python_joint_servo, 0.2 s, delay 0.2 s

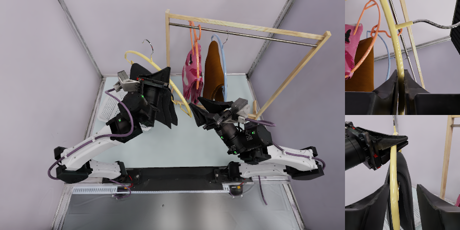R joints 82 49 64 17 38 -15, 142 -59 516, 70 59 41, 67 -73 -8, 39. L joints -65 73 90 0 -56 -62, 251 45 553, 98 -14 17, -20 -21 96, 6. Camera -166 25 958, 51 0 -86, -1 -100 0
right.servo_j([1.430, 0.861, 1.109, 0.290, 0.663, -0.257])
right.gripper.move(0.039)
left.servo_j([-1.127, 1.272, 1.575, -0.006, -0.974, -1.080])
left.gripper.move(0.006)

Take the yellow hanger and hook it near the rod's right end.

right.servo_j([1.379, 0.934, 1.148, 0.238, 0.590, -0.260])
right.gripper.move(0.040)
left.gripper.move(0.000)
